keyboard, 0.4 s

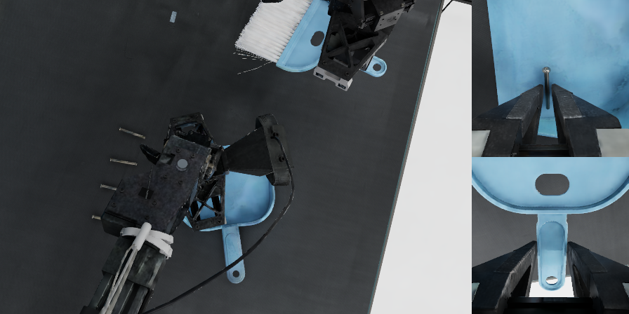R 154 600 228, 8 100 -5, 50 0 87, 24. L -57 678 63, 0 100 0, 22 0 -98, 6. Camera 693, -1 99 14, 100 1 0

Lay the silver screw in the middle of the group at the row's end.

R> x24 L> r18 x6
